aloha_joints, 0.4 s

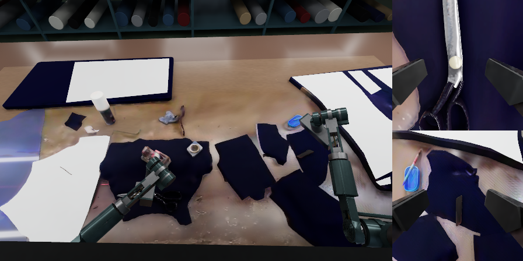R joints -73 80 95 -85 -23 81 56, 626 -557 141, 29 -54 -79, -89 -46 -1, 80. L joints -87 -103 135 -88 22 105 -130, 395 214 37, 1 25 -97, 100 -4 0, 79. Torso joints 259. Base. Head 0 52. Camera 111 1 844, 62 1 -79, 2 -100 0
[-1.526, -1.790, 2.356, -1.535, 0.379, 1.829, -2.276, 0.99, -1.276, 1.393, 1.665, -1.488, -0.396, 1.413, 0.969, 1.00, 0.259, 0.000, 0.000, 0.000, 0.008, 0.906]

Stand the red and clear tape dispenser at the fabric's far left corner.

[-1.654, -1.751, 2.380, -1.647, 0.230, 1.954, -2.178, 1.00, -1.276, 1.393, 1.665, -1.488, -0.396, 1.413, 0.969, 0.99, 0.259, 0.000, 0.000, 0.000, 0.008, 0.906]
